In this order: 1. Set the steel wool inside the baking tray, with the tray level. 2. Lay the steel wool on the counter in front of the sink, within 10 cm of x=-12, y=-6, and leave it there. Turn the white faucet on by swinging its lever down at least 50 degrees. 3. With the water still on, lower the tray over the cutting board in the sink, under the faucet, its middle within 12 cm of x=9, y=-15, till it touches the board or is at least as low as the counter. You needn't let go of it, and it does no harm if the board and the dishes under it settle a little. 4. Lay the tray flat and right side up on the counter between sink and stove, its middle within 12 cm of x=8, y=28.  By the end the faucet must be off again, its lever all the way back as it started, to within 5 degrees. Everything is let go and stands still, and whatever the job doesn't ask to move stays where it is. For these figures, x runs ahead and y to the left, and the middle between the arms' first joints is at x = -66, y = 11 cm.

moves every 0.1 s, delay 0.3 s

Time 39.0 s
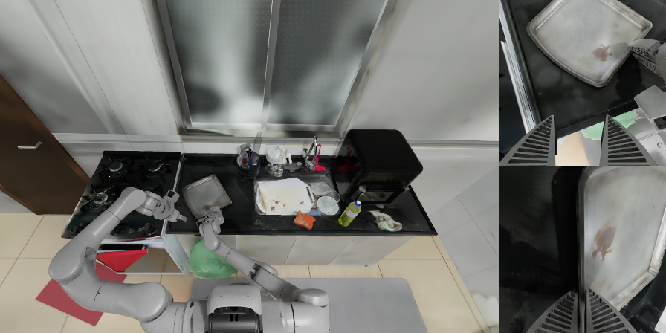C551 R459815423502571571462435566008e514753301 L412781391510595529595500467063e369677300

R500496499
R499492499
R499482501503500502493
R499473503507500504493
R501472503509500505493
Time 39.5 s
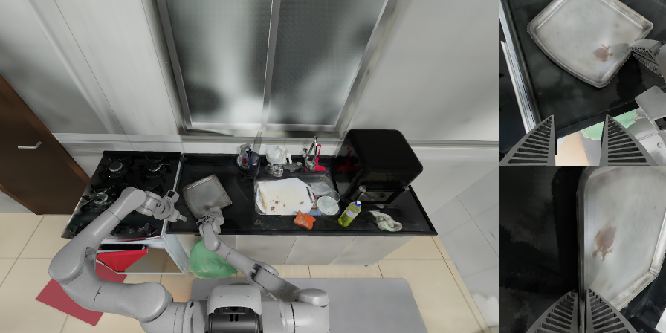C551 R459814422502571570462435567008e515754301 L412781391510595529595500467063e369677300

R502474501510500505493
R502484501507500502493
R501495500e505502502
R500497501e503500504
R502495504
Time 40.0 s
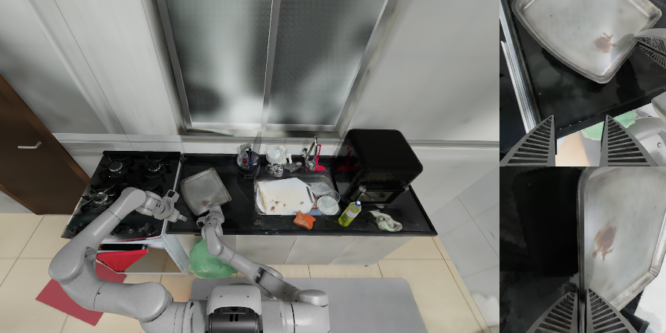C551 R459803423497563578467426559008e520758299 L412781391510595529595500467063e369677300

R501496503
R501497502
R501497502
R501497502
R500497501
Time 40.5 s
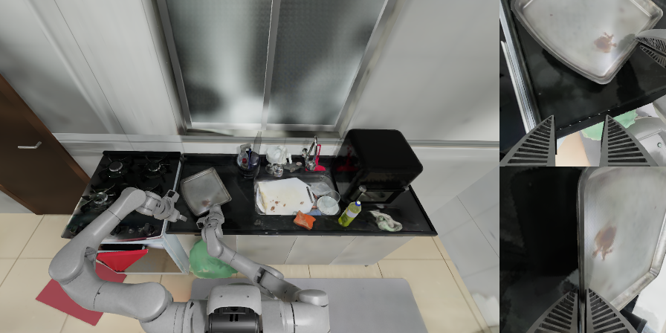C551 R459803422497562578467426558007e522758299 L412781391510595529595500467063e369677300

R500498501
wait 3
R515499497
R529498495500499500493
R527503494
R528504493499498499493
R532502492500497499493
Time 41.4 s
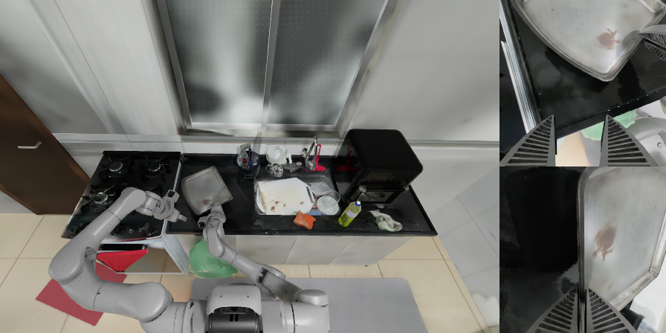C551 R462801423497561579467425557007e525760299 L412781391510595529595500467063e369677300

R527504494e522510486
R527506492e519509483
R530503490499498500493
R526503492
R527505492499498499493
